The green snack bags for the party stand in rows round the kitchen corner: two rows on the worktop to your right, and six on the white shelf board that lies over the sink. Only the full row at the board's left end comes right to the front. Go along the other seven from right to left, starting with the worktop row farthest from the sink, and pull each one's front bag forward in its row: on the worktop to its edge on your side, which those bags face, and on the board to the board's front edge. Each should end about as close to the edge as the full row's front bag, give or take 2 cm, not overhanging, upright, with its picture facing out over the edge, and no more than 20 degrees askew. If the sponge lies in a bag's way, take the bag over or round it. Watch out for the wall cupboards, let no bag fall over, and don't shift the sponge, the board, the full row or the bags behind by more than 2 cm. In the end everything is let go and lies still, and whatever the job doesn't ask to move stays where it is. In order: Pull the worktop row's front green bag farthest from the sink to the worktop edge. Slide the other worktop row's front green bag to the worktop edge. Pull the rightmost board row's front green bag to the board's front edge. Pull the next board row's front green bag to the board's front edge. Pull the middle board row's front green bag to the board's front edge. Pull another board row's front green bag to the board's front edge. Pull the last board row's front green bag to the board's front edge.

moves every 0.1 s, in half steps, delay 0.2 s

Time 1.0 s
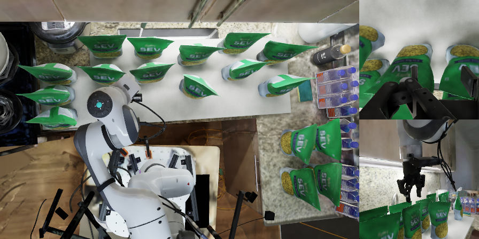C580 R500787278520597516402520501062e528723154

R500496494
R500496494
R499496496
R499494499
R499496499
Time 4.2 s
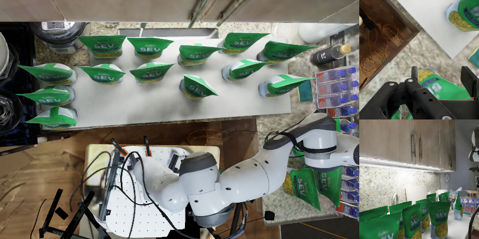C580 R679789236503598517572486568062e559719203

R625524240483584495500e593546502
R596520304487566496500e576538502
R577520321487558496500e571538499
R556518379489544497500e555532501
R544516432491530497500e542526505
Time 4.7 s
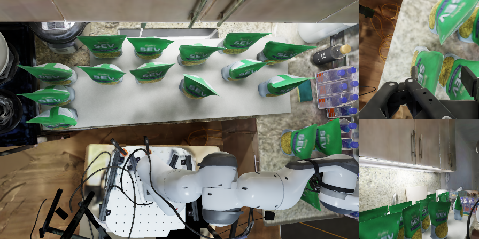C580 R697791191510599508594488532062e570723203

R534514471493518499500
R525514494496512499500
R520514500496510499500
R517514500497508500500
R516514498497508500500
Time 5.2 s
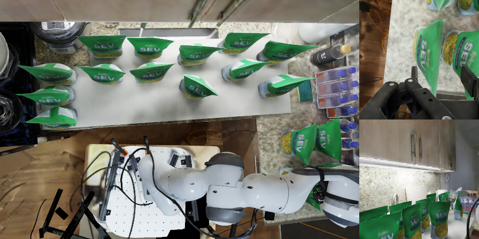C580 R700791183511599504596488524062e575726202

R516512498497506500500
R513510498
R508506497
R503502497
hold
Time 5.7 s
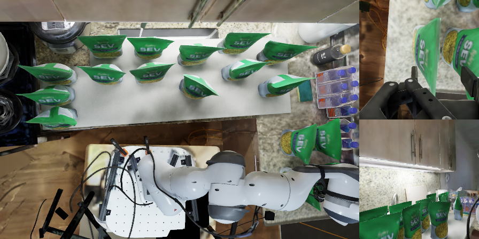C580 R702793183511599502597489521062e576727203

R499496499
R497496500
R497498503
R497500503
R496500504
